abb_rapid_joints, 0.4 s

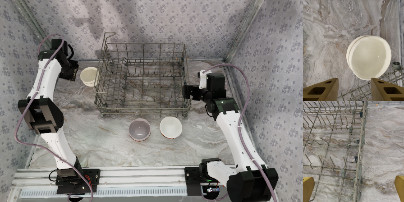R joints 5 65 59 -34 -5 6, 340 -257 235, 75 16 -64, 10 -99 -13, 93. L joints 4 117 115 -64 -3 -73, 480 356 188, 40 10 -91, 90 -21 37, 35. Camera -119 -48 902, 51 0 -86, -2 -100 -1
T_ROB_R: MoveAbsJ [5.4,65.1,59.4,-34.1,-5.3,5.6], vmax, fine, tool0;
T_ROB_R: g_MoveTo 93.0;
T_ROB_L: MoveAbsJ [3.7,116.6,115.3,-64.0,-3.3,-72.7], vmax, fine, tool0;
T_ROB_L: g_MoveTo 34.6;

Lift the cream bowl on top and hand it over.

T_ROB_L: MoveAbsJ [2.6,125.4,127.6,-75.8,1.6,-84.7], vmax, fine, tool0;
T_ROB_L: g_MoveTo 33.7;
